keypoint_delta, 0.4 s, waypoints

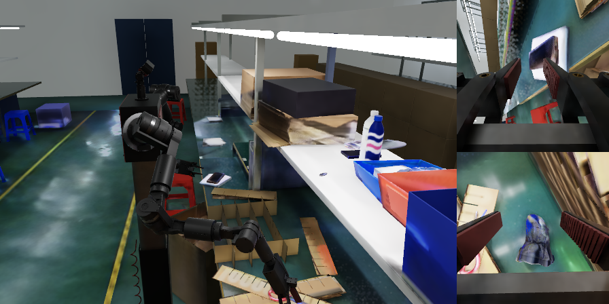R 243 940 939, 47 88 -11, -28 3 -96, 84. L -196 961 2245, 65 42 63, -18 89 -42, 35. Camera 1094, 0 34 94, 100 0 0

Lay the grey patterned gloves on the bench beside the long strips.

done
